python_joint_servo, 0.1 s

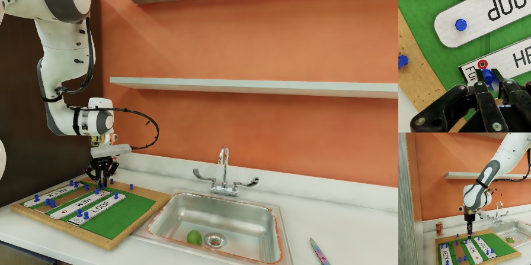R joints 10 23 11 -125 -6 148 -40, 525 209 180, 1 1 -100, -89 45 0, 12. Camera -78 -368 532, 95 28 -16, 29 -96 5
arm.servo_j([0.177, 0.393, 0.192, -2.181, -0.110, 2.579, -0.692])
arm.gripper.move(0.012)

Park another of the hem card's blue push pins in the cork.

arm.servo_j([0.174, 0.366, 0.195, -2.127, -0.102, 2.488, -0.704])
arm.gripper.move(0.000)
